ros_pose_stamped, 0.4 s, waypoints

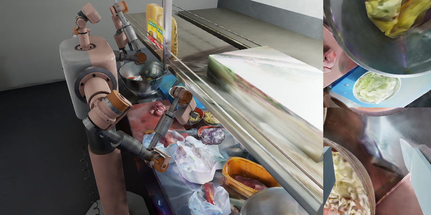R 501 -116 133, 48 17 -86, -73 -46 -50, 43. L 305 453 361, 28 2 -96, 62 76 19, 78. Camera -67 -1056 962, 31 77 -56, 93 -37 0
right_pose: {position: {x: 0.5008, y: -0.1162, z: 0.1325}, orientation: {x: -0.836, y: 0.481, z: -0.171, w: 0.203}}
right_gripper: {position: 0.0426}
left_pose: {position: {x: 0.3050, y: 0.4529, z: 0.3611}, orientation: {x: 0.344, y: 0.928, z: 0.057, w: 0.130}}
left_gripper: {position: 0.0780}

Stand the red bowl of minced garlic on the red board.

right_pose: {position: {x: 0.4672, y: -0.0331, z: 0.1121}, orientation: {x: -0.844, y: 0.488, z: -0.108, w: 0.194}}
right_gripper: {position: 0.0407}
left_pose: {position: {x: 0.3050, y: 0.4528, z: 0.3611}, orientation: {x: 0.344, y: 0.928, z: 0.057, w: 0.130}}
